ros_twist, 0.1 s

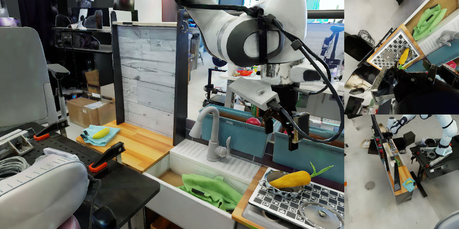R 594 -460 199, 14 -12 -98, 60 80 -1, 82. Camera 18 -554 497, 73 56 -40, 61 -80 0

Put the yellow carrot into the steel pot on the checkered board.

twist: {linear: {x: -0.011, y: 0.013, z: 0.019}, angular: {x: 0.01, y: -0.01, z: 0.13}}
gripper: {position: 0.085}
